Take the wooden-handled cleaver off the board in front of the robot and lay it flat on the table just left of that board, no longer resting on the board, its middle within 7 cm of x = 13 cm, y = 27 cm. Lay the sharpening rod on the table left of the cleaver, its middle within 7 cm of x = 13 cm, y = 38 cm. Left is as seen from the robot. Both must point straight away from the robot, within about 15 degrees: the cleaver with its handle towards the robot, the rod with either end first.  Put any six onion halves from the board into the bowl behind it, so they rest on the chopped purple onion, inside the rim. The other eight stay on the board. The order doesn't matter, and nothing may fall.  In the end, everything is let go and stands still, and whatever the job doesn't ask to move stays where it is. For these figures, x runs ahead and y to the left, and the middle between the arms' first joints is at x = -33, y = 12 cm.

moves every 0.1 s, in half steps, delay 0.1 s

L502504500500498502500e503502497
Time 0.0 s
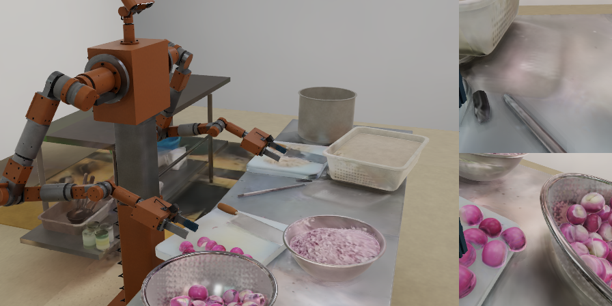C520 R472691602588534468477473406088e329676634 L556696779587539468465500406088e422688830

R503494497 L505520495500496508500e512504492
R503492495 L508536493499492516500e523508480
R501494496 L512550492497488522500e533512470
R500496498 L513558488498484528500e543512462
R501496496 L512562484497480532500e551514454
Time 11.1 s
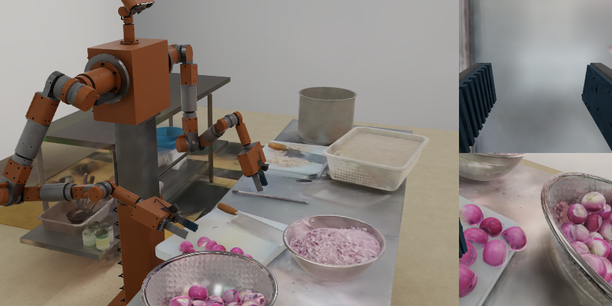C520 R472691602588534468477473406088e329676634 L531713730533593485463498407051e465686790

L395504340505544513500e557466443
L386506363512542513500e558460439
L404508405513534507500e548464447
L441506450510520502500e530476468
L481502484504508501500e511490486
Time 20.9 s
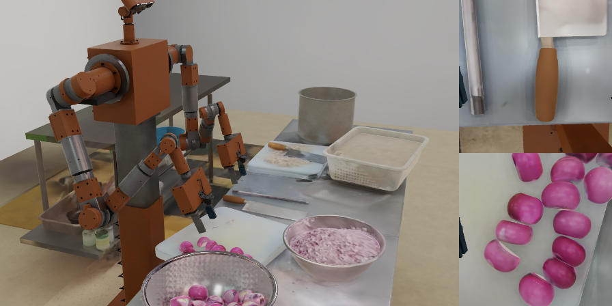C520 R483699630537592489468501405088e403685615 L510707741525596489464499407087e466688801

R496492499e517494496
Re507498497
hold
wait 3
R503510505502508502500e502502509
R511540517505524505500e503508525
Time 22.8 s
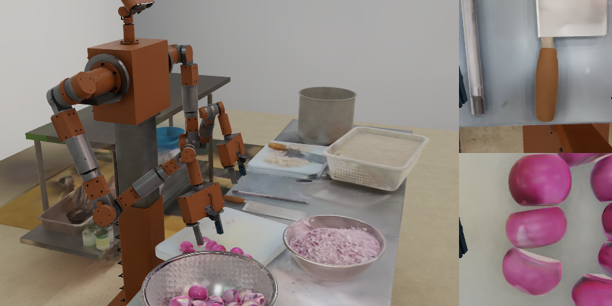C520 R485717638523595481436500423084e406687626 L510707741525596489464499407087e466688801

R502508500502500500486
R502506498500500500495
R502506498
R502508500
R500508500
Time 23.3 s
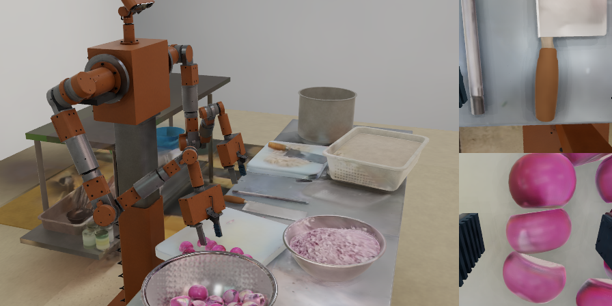C520 R486719638523596481436500423066e406687627 L510707741525596489464499407087e466688801

R500508500
R500506500
R498506500
R498508500
R500506500
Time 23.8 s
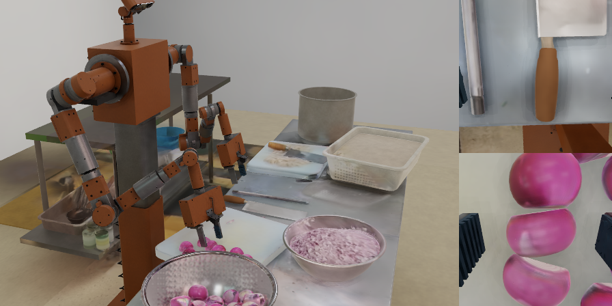C520 R486720638523596481436500423066e405687627 L510707741525596489464499407087e466688801

R500504502
R500506500
R500506500
R500506500
R500508500
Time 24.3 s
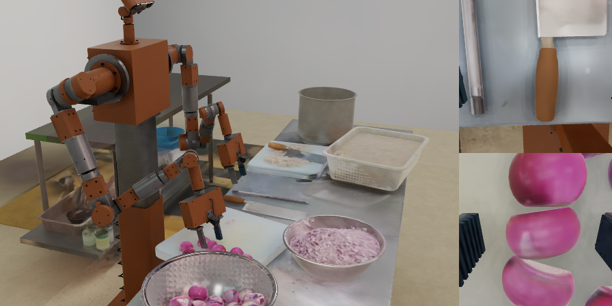C520 R486722638523596481436500423066e405687627 L510707741525596489464499407087e466688801

R498504500
R498504500
R500508500
R500506500
R500506500
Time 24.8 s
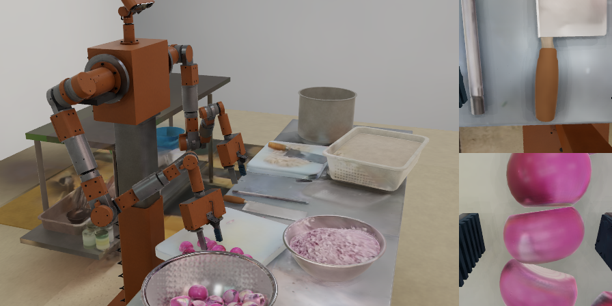C520 R486723638523596481436500423066e404687627 L510707741525596489464499407087e466688801

R500506500
R500506500
R500508500
R498508500
R498508500
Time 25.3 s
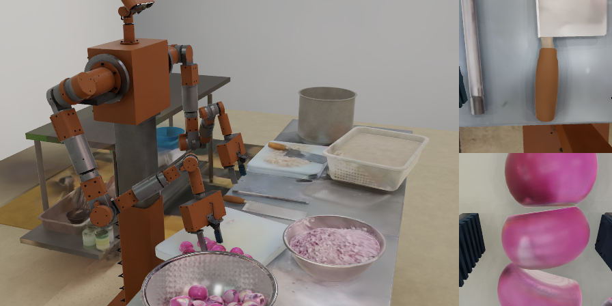C520 R486725638523596481436500423066e403688627 L510707741525596489464499407087e466688801

R500508500
R500500500
R500500500
R500500500
R498498500
R498498502
hold
R500500500500500500460
R500500500500500500460
R500500500500500500460
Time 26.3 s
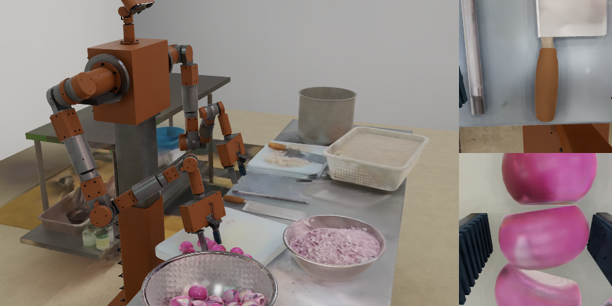C520 R486725638523596481436500423050e403688627 L510707741525596489464499407087e466688801

R500500500500500500460
R500500500500500500460
R500500500500500500460
R500482500
R500464500
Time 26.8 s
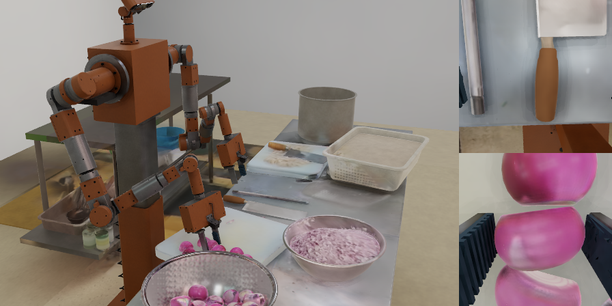C520 R485725638522596481436500423050e404687627 L510707741525596489464499407087e466688801

R513444499
R523432499
R560432499493498492490
R589438497485496484490
R597438498483494484490
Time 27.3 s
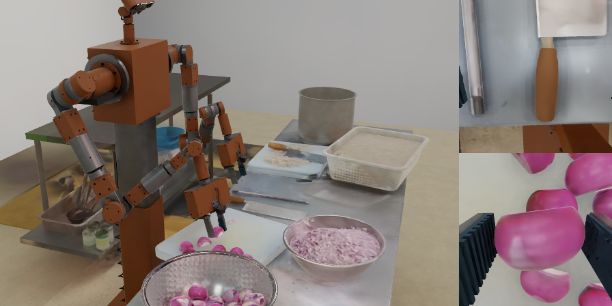C520 R493710637525594478436499423050e415684627 L510707741525596489464499407087e466688801

R597438498483494486490
R598438499483494486490
R598440501483494484490
R597438498483494484490
R595438498483494486490
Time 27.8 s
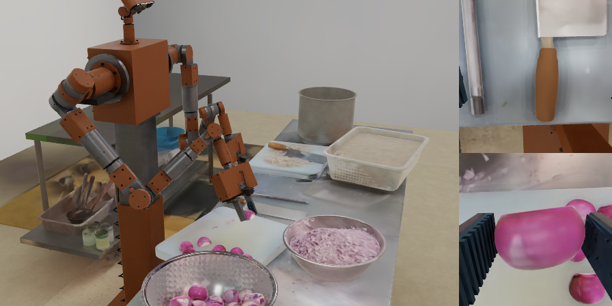C520 R521693636541584464440495420049e435674629 L510707741525596489464499407087e466688801

R597438498483496486490
R597440498485496486490
R555464500491496492490
R514488501
hold
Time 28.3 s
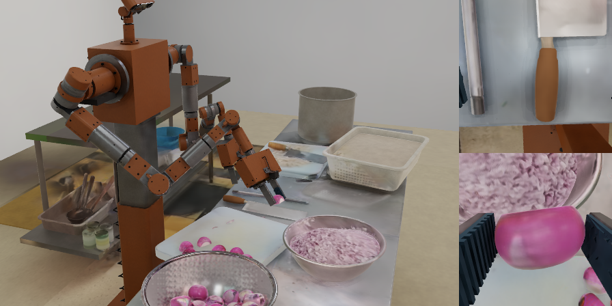C520 R539682636550575457442492419049e446665630 L510707741525596489464499407087e466688801

hold
R508504500e502498502
R526516504e507494506
R548534504e515488507
R564546506e522482513
R569556503e525478516
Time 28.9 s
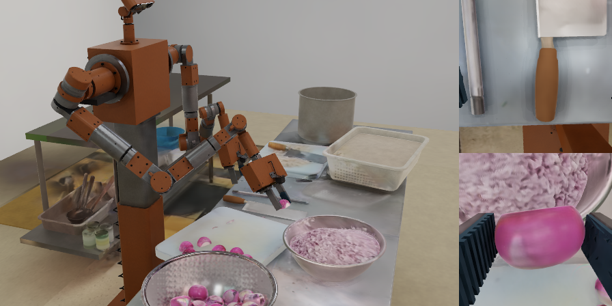C520 R546688636549576457442492419049e448664632 L510707741525596489464499407087e466688801

R567560500e525476516
R562560497e525476516
R550554495e521478515
R534542493e516484510
R519526496e509490506
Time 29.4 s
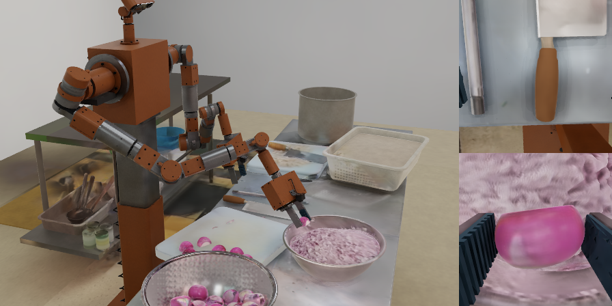C520 R562703636549576457442492419049e454658636 L510707741525596489464499407087e466688801

R508508500e503496503
hold
hold
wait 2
R500504500
R500508500
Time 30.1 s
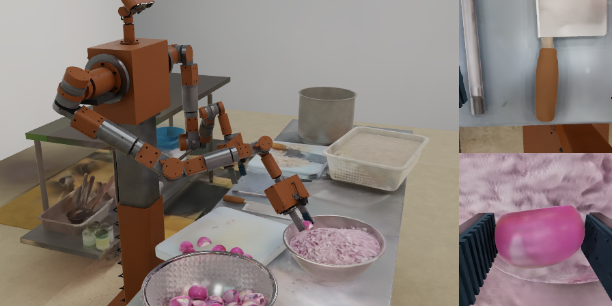C520 R564705635549576457442492419049e456657636 L510707741525596489464499407087e466688801

R500506500
R500506500
R500508500
R500506500e493510513
R500506500e491510514
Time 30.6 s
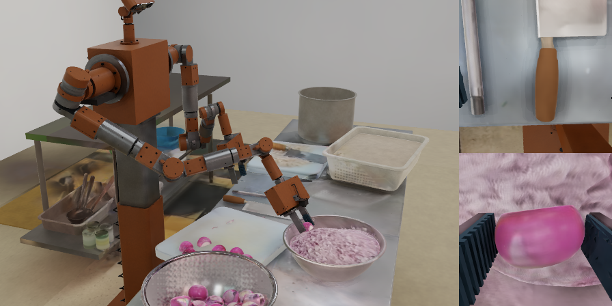C520 R564706635549575456442491419049e455657637 L510707741525596489464499407087e466688801

R500510502
R498506500
R498506500
R500508500
R500506500
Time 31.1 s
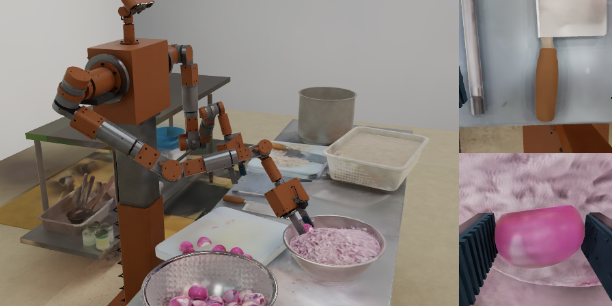C520 R564708635549575457442492419049e454658639 L510707741525596489464499407087e466688801

R500506500
R500508500e494508511
R500506500e493508513
R500500500
R500500500
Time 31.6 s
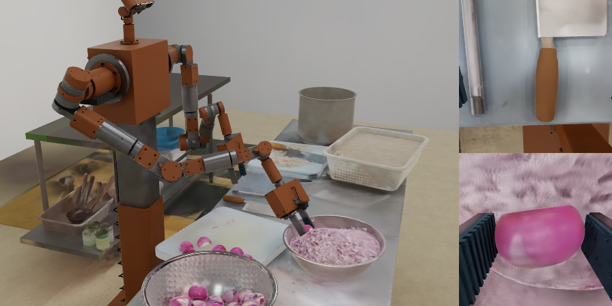C520 R564709635550575456442492419049e454659641 L510707741525596489464499407087e466688801

hold
hold
R500502500500500500514
R500502500500500500509
R498500500500500500506
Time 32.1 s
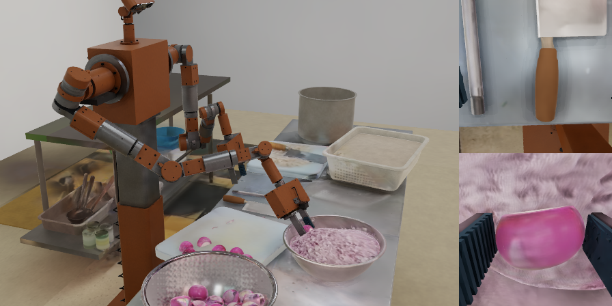C520 R565709637550575457442492419059e454659641 L510707741525596489464499407087e466688801

hold
hold
hold
hold
R498474502
R495448505
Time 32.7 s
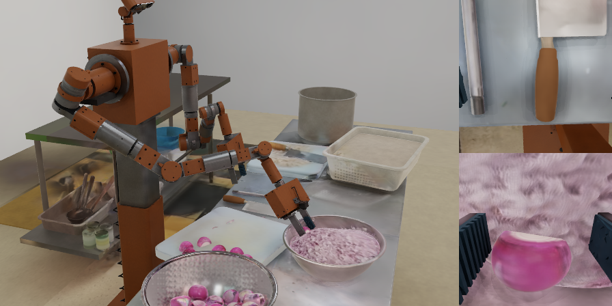C520 R564708636549576457442492419058e452660639 L510707741525596489464499407087e466688801

R459440510501484504488
R422440512504468511488
R407446506503464513494
R409444505503464513500
R449466501501480506500
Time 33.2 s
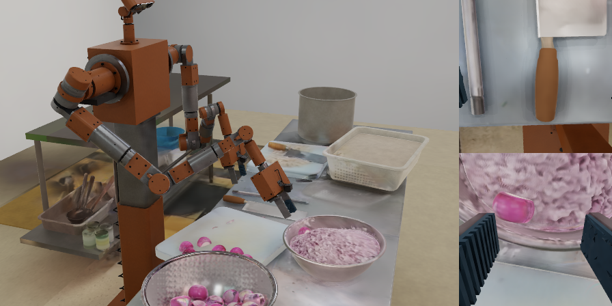C520 R545692640551582473466490406048e446665631 L510707741525596489464499407087e466688801

R489490496
hold
hold
hold
R492506500502498502500e495504497
R467528503504488509500e476518489
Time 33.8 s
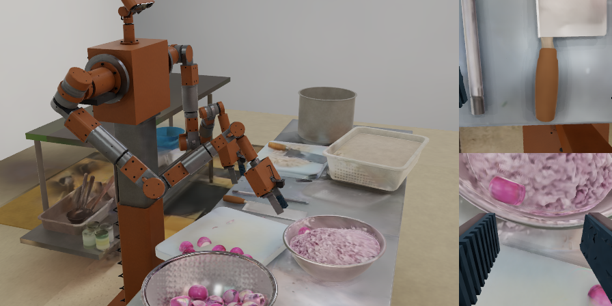C520 R543691639551582474468489406048e441668626 L510707741525596489464499407087e466688801

R434552504505476515500e449534479
R403570504506466522500e427546470
R378576506507458524500e409552466
R359572508507452522500e393552465
R348566512506446520500e383548462
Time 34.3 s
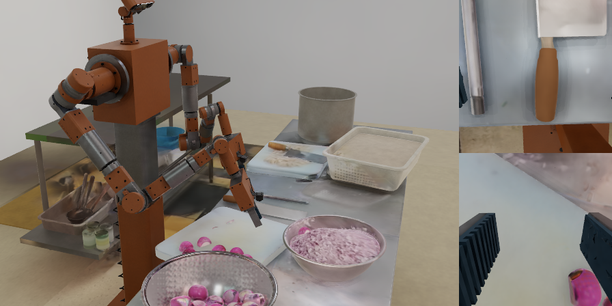C520 R521705642542590493500492400048e427677621 L510707741525596489464499407087e466688801

R346554512506446518500e383538464
R352540511505450513500e390528468
R371526511504456511500e403518475
R400516509503466507500e426510482
R440508505502480502500e454504488
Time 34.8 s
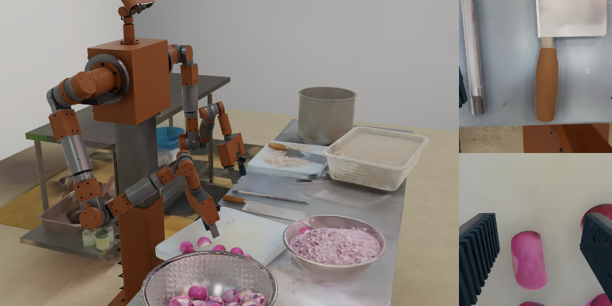C520 R482716646527595515547501412048e400685613 L510707741525596489464499407087e466688801

R475506501500492502500e481502494
R496502499
hold
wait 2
R502508490500490500500
R504516482500482500500
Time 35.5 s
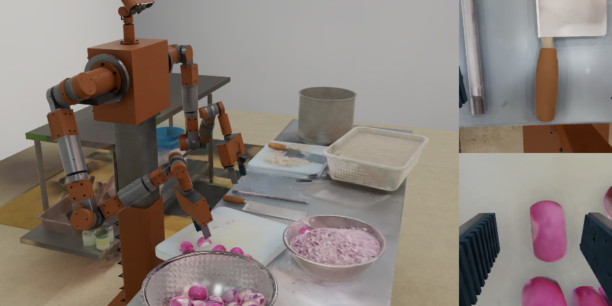C520 R478717646526595518554501416048e395685611 L510707741525596489464499407087e466688801

R503512484500488500500
R501516494
R500526498
R498530500
R498520500
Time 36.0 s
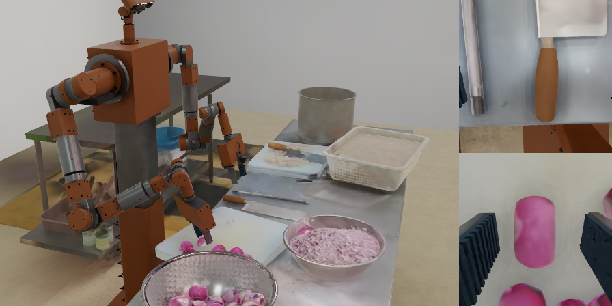C520 R480722644525595519558501418048e394685609 L510707741525596489464499407087e466688801

R498512502
R500510500
R498506500500500502460
R498502500500500502460
R500500500500500500462
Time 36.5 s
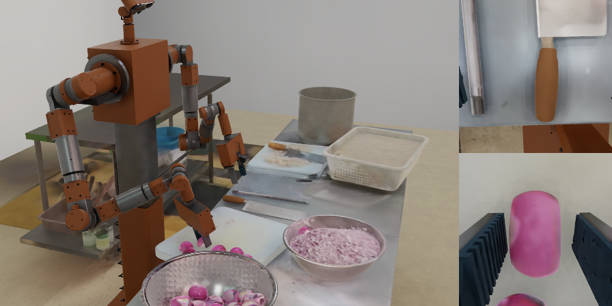C520 R479724644525595519558501418026e392685609 L510707741525596489464499407087e466688801

R500500500500500500474
R500500500500500500476
R500500500500500500476
R500500500500500500476
R500482500
R500464500
R513446497
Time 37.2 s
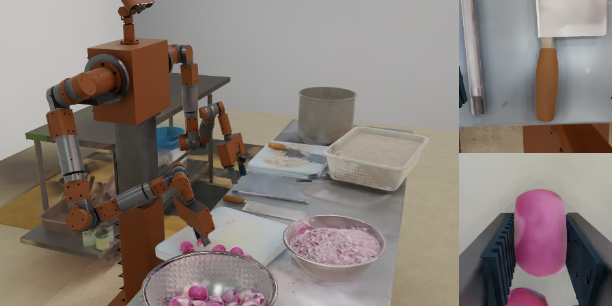C520 R479721644524595518558501418025e395684609 L510707741525596489464499407087e466688801

R522432493
R552432477506506491490
R581438464512512482490
R587442457514514483490
R585442459514514483490
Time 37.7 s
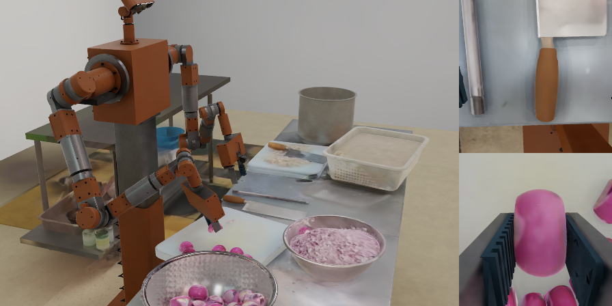C520 R491706639532592522553502416025e404681607 L510707741525596489464499407087e466688801

R587440459514514483490
R587440459514514483490
R587440459514514483490
R584442461514512483490
R586440461514512483490
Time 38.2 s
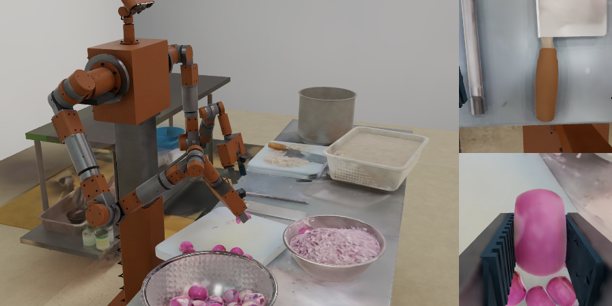C520 R514691628549582528542506410025e414677604 L510707741525596489464499407087e466688801

R587440459514514483490
R550464478508508490490
R511490494
hold
hold
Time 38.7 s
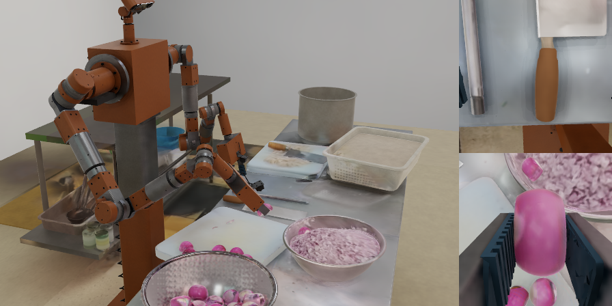C520 R527682621559575530536509407025e422673604 L510707741525596489464499407087e466688801

hold
R507502497e502498500
R523506491e512494501
R543514481502500498490e522488501
R563522475e532484503
R572532469502500498490e540478503
R577538466e545474502
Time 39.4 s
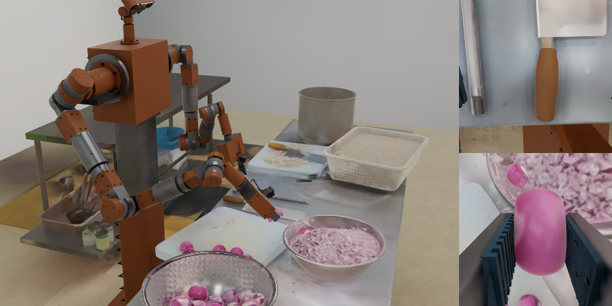C520 R537686617560574532537510407025e426671604 L510707741525596489464499407087e466688801

R575546465e547470502
R570548468e546468504
R564548471e544468503
R551548474500500502490e540470503
R539540482498500502490e534474503
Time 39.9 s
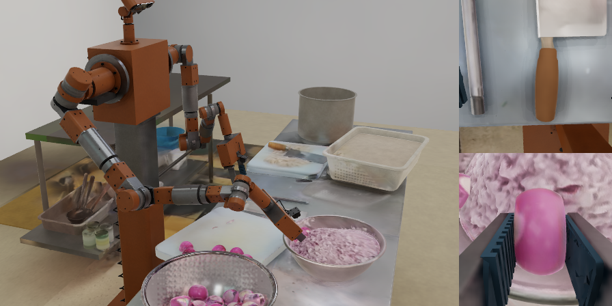C520 R555699608560574532537510408025e437663605 L510707741525596489464499407087e466688801

R527530487e524480503
R516518493500500502490e516486501
R506506499e508494500
hold
hold
